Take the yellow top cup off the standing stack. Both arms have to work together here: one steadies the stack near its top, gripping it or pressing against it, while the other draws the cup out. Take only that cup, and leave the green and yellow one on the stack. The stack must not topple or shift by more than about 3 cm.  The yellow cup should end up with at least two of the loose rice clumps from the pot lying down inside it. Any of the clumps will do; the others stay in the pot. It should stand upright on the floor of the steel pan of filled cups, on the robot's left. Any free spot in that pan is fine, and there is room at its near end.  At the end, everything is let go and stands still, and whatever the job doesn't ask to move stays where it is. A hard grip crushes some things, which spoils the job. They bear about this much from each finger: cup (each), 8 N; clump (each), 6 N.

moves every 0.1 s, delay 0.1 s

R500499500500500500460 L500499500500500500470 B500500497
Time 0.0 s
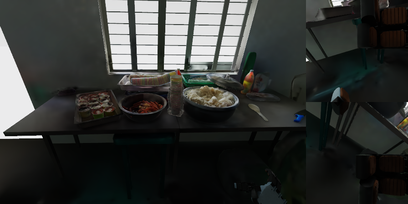C526 R606660356478569569403490479145e596630259 L405684329469551581595508531147e386636250 E500526

R502500499500500500460 L501500497499500499470
R502500499500500500460 L501500497
R502500499500501500460 L502500498
R502501499500501500483 L502501497
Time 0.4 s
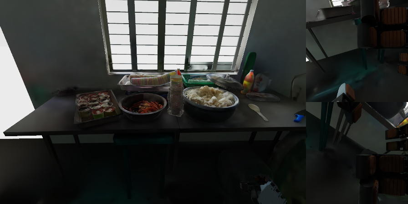C526 R606659356478569569403490479059e596630259 L405684329469551581595508531114e386636250 E500526

R502501499499500500491 L501501497
hold
hold
hold
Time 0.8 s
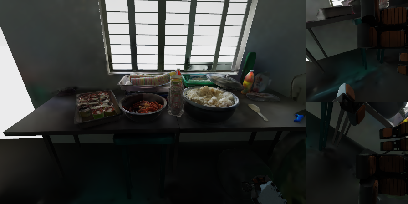C526 R606659356478569568403490479050e596630259 L405684329469551580595508531114e386636250 E500526

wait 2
R500501501e500499501
R502503505498499500500e502499503
R503505511494498501500e506498505
R504506516492497502500e509496508
R503506519491496503500e512494511
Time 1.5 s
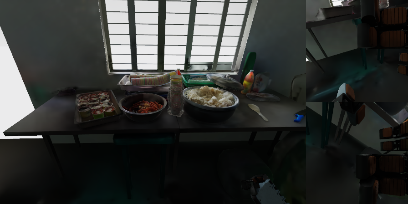C526 R607662359476574563403487478050e598629260 L405684329469551580595508531114e386636250 E500526

R502507522489494503500e515493512
R500506525487491503500e517491513
R498504526486489503500e519489515
R494500526487487503500e520487516
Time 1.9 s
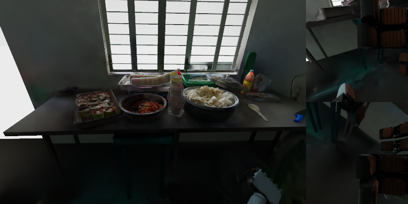C526 R607665369466583544407478470050e605626265 L405684329469551580595508531114e386636250 E500526

R489496525487485502500e521486516
R485491524487482502500e522484516
R481485522489479501500e524482515
R478479518491476500500e524480514
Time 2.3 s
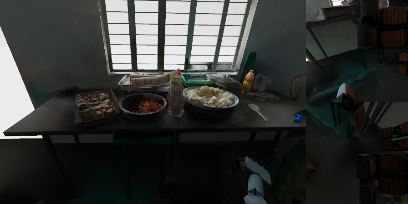C526 R601664379456589514418467453050e614620272 L405684329469551580595508531114e386636250 E500526

R475473513492474499500e525478512
R473467509495473498500e524477511
R472462504499472497500e524476509
R472458499501472497500e523476506
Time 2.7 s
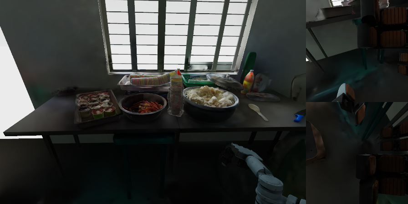C526 R587650384461590483447463424050e626609277 L405684329469551580595508531114e386636250 E500526

R473455495503472496500e522475505
R474452491506472497500e522475503
R477450488509473497500e521476500
R478450485511475496500e519478499
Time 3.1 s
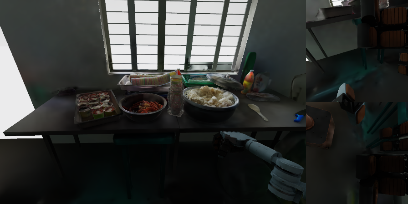C526 R576632381475594476479471407050e635600278 L405684329469551580595508531114e386636250 E500526

R480452483512478497500e517479498
R483453482512480499500e516480496
R486456482513482498500e514482496
R487459482512484499500e512485495
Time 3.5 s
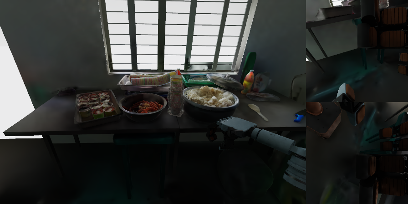C526 R567611373486598488512490401050e642591277 L405684329469551580595508531114e386636250 E500526

R490464483512487499500e510487495
R493470486510490500500e508492494
R495477488508492501500e506492496
R497483492506494501500e505494497
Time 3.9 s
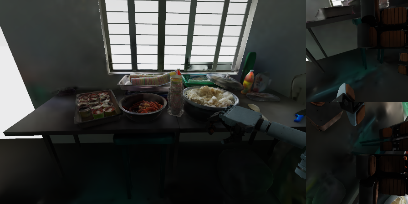C526 R562596366489599503531507405050e646586275 L405684329469551580595508531114e386636250 E500526

R497491494502497501500e503495499
R500497498e501498499
hold
hold
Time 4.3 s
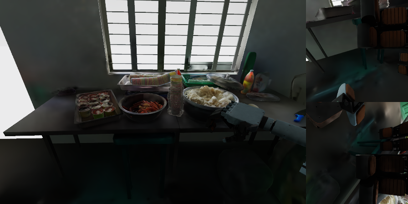C526 R561592364488599507535511407050e647584274 L405684329469551580595508531114e386636250 E500526

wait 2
L501500501e501501500
L502498504499499500500e503501503
L504496509498497499500e505500506
L507493514498496499500e507500509
L509491517497494498500e510500512
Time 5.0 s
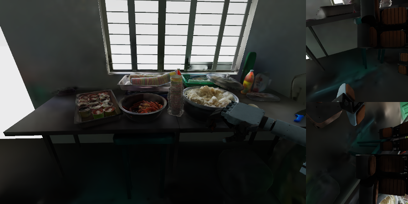C526 R561592364488599507535511407050e647584274 L406683331467553578594508534114e387635252 E500526

L511488521496493497500e512499515
L513484524495493497500e513498519
L515480526495492496500e515496521
L517476528495491495500e517495522
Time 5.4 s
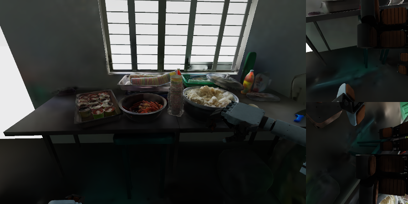C526 R561592364488599507535511407050e647584274 L411677340461561569590507544114e393634259 E500526

L519472530494490494500e518493524
L521467530494489493500e520491525
L523463530494490492500e521489525
L525459530494490491500e521487526
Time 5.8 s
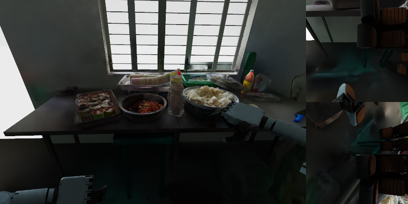C526 R561592364488599507535511407050e647584274 L420664352458572555582505557114e401631269 E500526

L527454528494489490500e522485525
L528450526494490489500e522483525
L528447524494491488500e521480525
L529444522494491487500e522479523
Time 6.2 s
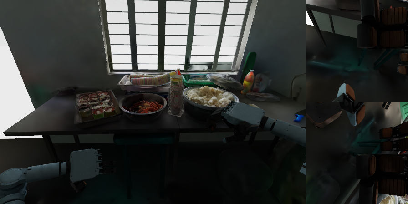C526 R561592364488599507535511407050e647584274 L434641364465586536570499571114e412623281 E500526

L530442519494492486500e522477521
L530439515494493486500e521476520
L529438512495493486500e520476517
L528438509496494485500e520476514
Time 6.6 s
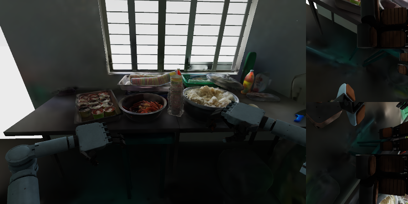C526 R561592364488599507535511407050e647584274 L447615371481596522560493580115e421612289 E500526

L526439505495495485500e518476513
L524441502495496486500e517476512
L523444500497497487500e516477509
L521447498497498488500e514479507
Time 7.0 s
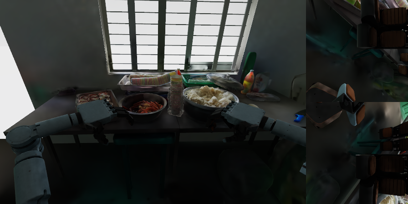C526 R561592364488599507535511407050e647584274 L457592371500599514553488584115e428603293 E500526

L518452496497499489500e512480506
L515458495498499490500e511483504
L513465495498499491500e509486503
L510472496499500493500e507488502
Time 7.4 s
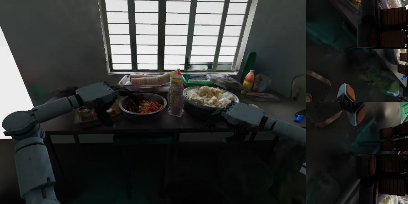C526 R561592364488599507535511407050e647584274 L465570369519598508548484586115e433595296 E500526

L507480497499500496500e505491502
L504489498499500498500e503495501
L501496499e501499500
hold
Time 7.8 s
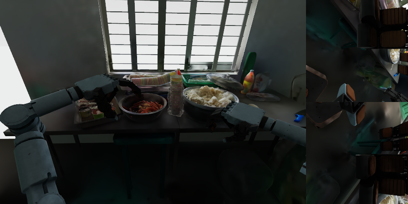C526 R561592364488599507535511407050e647584274 L467565368523597507548483586115e435592296 E500526

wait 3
B505499500
B510497500
B514496501
B517495501
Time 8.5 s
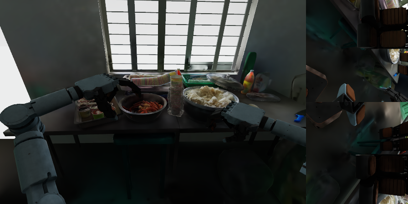C526 R561592364488599507535511407050e647584274 L467564369523597507548483586115e435592297 E500526

B518495501
B518494501
B518494501
B518494501
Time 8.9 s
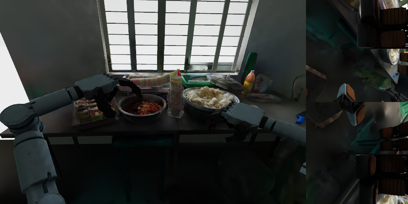C526 R565590364488599507537511408050e652582275 L470563367523597507546483587115e439590294 E500526

B518494501
B518495501
B518495501
B519495501
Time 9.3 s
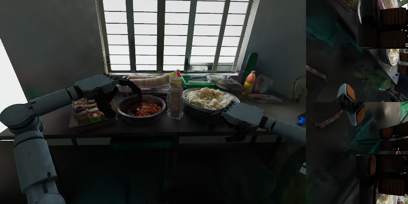C526 R567590363488599507537511408050e654582274 L473562365523597507546483587115e442590293 E500526

B519494501
B519494500
B518494500
B518494501
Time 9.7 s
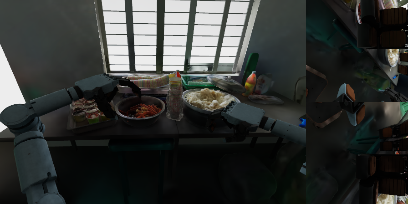C526 R563589362488599507536511407050e650581273 L469561365523597507547483587115e438588293 E500526

B518494501
B518494501
B518494501
B518495501
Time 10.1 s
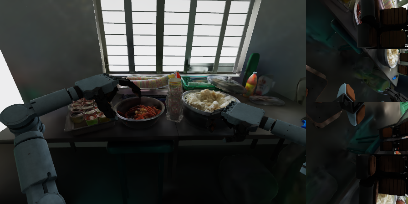C526 R568592365488599507537511408050e655584276 L473564368523597507546483587115e443591295 E500526

B518495501
B518495501
B518494501
B518494501
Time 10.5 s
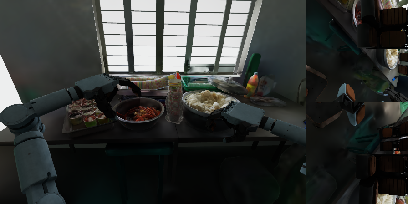C527 R564588366488599507537511408050e651580277 L469560369523597507546483587115e438588297 E500526

B518494501
B518494501
B518494501
B518495501
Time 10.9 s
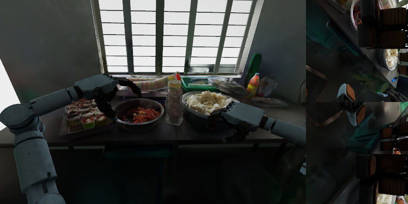C526 R566591365488599507537511408050e653583276 L471563367523597507546483587115e440590295 E500526

B518495502
B518495502
B518494501
B518494501
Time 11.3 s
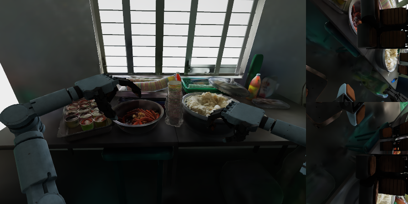C526 R566590362488599507536511407050e652582273 L471562366523597507547483587115e440589293 E500526

B518494501
B518494501
B518494501
B518494501
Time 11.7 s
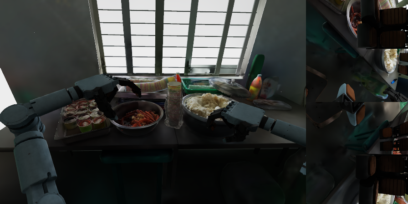C526 R565589366488599507537511408050e651581277 L470561369523597507546483587115e439589297 E500526

B518495501
B518495501
B518495501
B518494501
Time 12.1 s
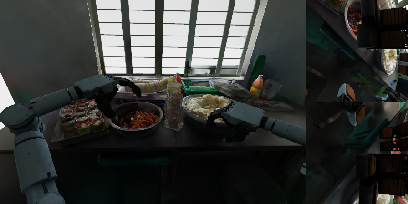C526 R565591365488599507537511408050e652582277 L470563368523597507546483587115e440590295 E500526

B518494501
B518494501
B518494501
B518494502
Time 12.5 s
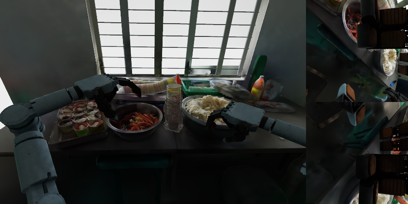C526 R567589365488599507537511408050e654581276 L472561367523597507546483587115e442589295 E500526

B518495502
B519495501
B519495501
B519494501
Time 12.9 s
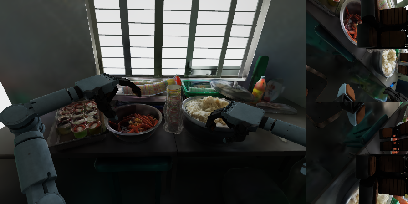C526 R561592367488599507538511408050e649584279 L466565369523597507545483588115e436592296 E500526

B518494501
B518494501
B518494501
B518494501
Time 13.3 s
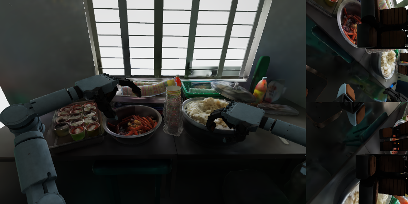C526 R566589365488599507537511408050e652581276 L471562368523597507547483587115e440589296 E500526

B518494501
B518495501
B518495501
B518495501
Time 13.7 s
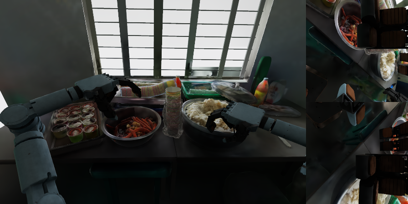C526 R565590365488599507536511407050e651582276 L470562368523597507547483587115e439590296 E500526

B518494501
B518494502
B518494502
B518494501
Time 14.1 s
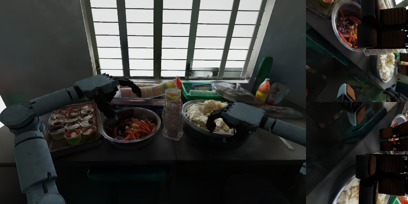C526 R568593367488599507537511408050e656585278 L474565369523597507546483587115e443593296 E500526

B518494501
B518494501
B518495501
B518495501
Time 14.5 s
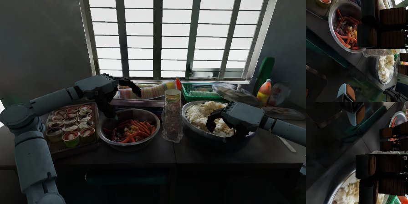C527 R569594365488599507537511408050e656586277 L474566367523597507546483587115e444594295 E500526

B518495501
B518494501
B518494501
B518494501
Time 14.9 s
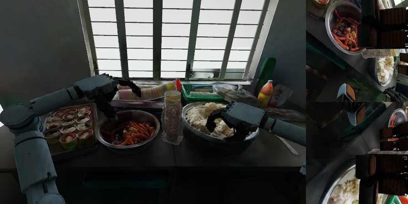C526 R567585364488599507537511408050e654577275 L473557367523597507546483587115e442585295 E500526

B518494501
B518494502
B518494502
B518495501
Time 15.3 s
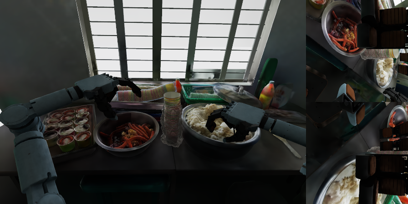C526 R564590364488599507537511408050e651582275 L469562366523597507546483587115e439589293 E500526

B518495501
B518495501
B518494501
B518494501
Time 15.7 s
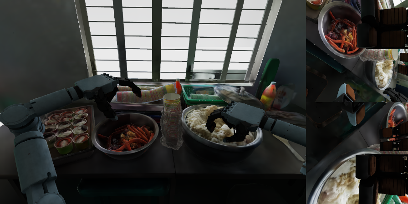C526 R565589365488599507537511408050e653581277 L471562367523597507546483587115e441589295 E500526

B518494501
B518494501
B518494501
B518494501
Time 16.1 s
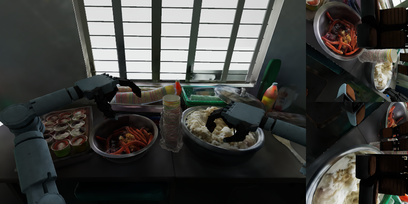C526 R566591362488599507537511408050e653583273 L471563365523597507546483587115e440590293 E500526

B518495501
B518495501
B518495501
B518494501
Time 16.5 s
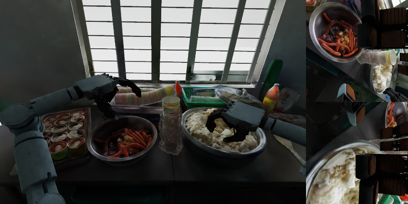C527 R567592363488599507538511408050e655584275 L472564365523597507545483587115e442592293 E500526

B519494501
B519494502
B519494501
B518494501
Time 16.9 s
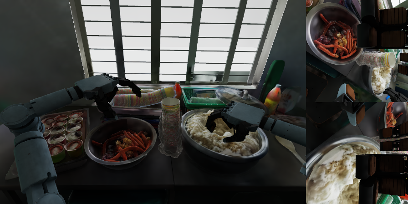C526 R566588363488599507537511408050e653580274 L471560366523597507546483587115e440588293 E500526

B518494501
B518495501
B518495501
B518495501
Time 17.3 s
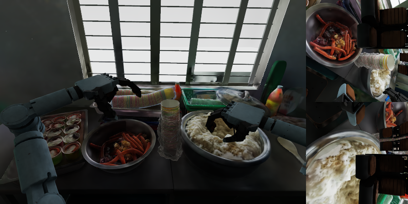C526 R567589365488599507537511408050e654581276 L472561368523597507546483587115e442589296 E500526

B518494502
B518494502
B518494501
B518494501
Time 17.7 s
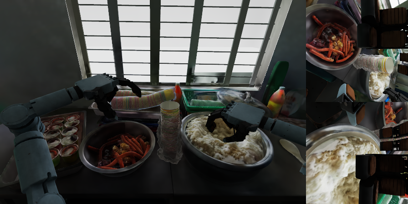C526 R568589365488599507537511408050e655581276 L473561368523597507546483587115e443589295 E500526

B518494501
B518495501
B518495501
B518495501
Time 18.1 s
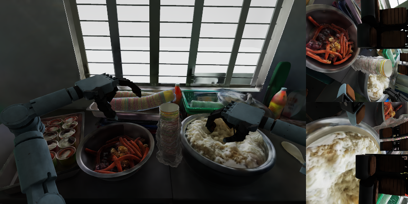C526 R566592365488599507538511408050e654584277 L471564367523597507546483587115e441592295 E500526

B518494501
B518494501
B518494501
B518494501
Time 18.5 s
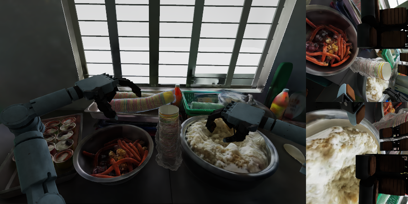C526 R566591364488599507537511408050e653583275 L472563367523597507546483587115e441591295 E500526

B518494501
B518494501
B518495501
B513496501
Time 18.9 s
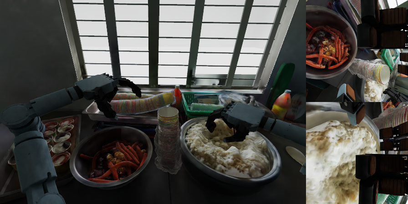C526 R567588364488599507537511408050e654580274 L473560366523597507546483587115e442588294 E500526

B509497501
hold
hold
hold
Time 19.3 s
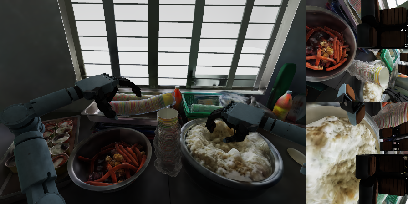C526 R564590365488599507537511408050e651583276 L470562367523597507546483587115e439590295 E500526

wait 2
R500509504e497508501
R502531511501499501500e490524500
R505552512e485536497
R504548505498499500500e488529495
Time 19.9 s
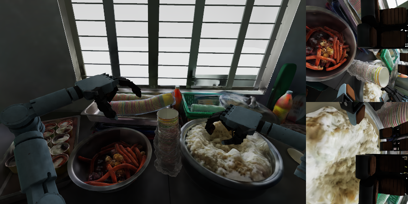C526 R565599368488599509537513408050e649588276 L470562367523597507546483587115e439590295 E500526

R501523501e494512498
R500505501
hold
hold
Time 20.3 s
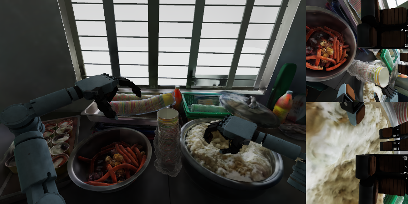C526 R566608369488599507538511408050e646594275 L470562367523597507546483587115e439590295 E500526

hold
R500510500e497506498
R500528500e492517495
R499532500e491518495
R499516499e495509498
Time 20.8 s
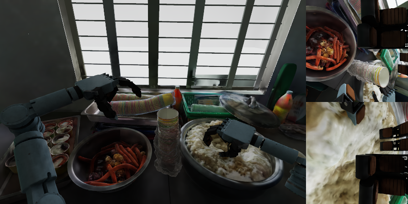C526 R566614369488599507538511408050e645597274 L470562367523597507546483587115e439590295 E500526

R500504499
hold
hold
hold
R500501500500500500476
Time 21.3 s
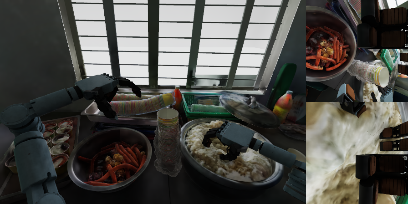C526 R566616369488599507538511408049e644599273 L470562367523597507546483587115e439590295 E500526

R500502500500500500476
hold
hold
hold
